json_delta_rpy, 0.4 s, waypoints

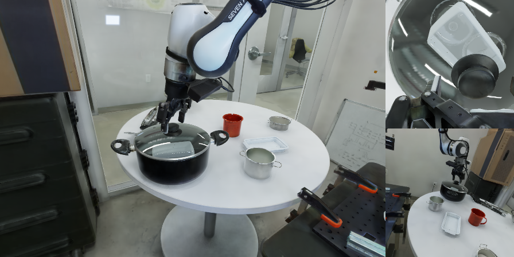R 560 272 153, 15 6 -99, -42 91 0, 82. Camera 39 552 446, 74 -50 -45, -56 -83 2

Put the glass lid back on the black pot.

{"arm": {"position": {"x": -13.0, "y": -6.2, "z": 55.5}, "rotation": {"roll": 0.1, "pitch": -0.2, "yaw": 0.0}}}
